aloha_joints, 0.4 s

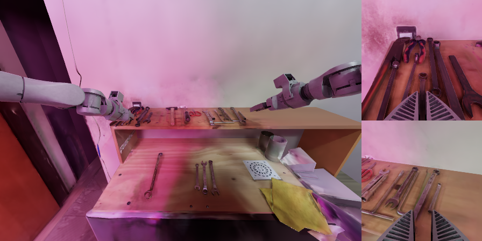R joints -6 -65 -4 -102 82 -77 -8, 701 -358 375, 81 22 -55, 26 -96 -1, 27. L joints -90 59 154 -107 -124 6 27, 757 320 306, 84 -2 -54, -2 -100 0, 9. Base. Camera 48 18 611, 91 1 -41, 1 -100 -1
[-1.577, 1.030, 2.695, -1.874, -2.163, 0.101, 0.470, 0.07, -0.110, -1.131, -0.077, -1.776, 1.439, -1.335, -0.132, 0.23, 0.000, 0.000, 0.000]

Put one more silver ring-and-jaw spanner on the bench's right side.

[-1.638, 1.038, 2.695, -1.881, -2.187, 0.156, 0.478, 0.00, -0.110, -1.131, -0.077, -1.776, 1.439, -1.335, -0.132, 0.23, 0.000, 0.000, 0.000]
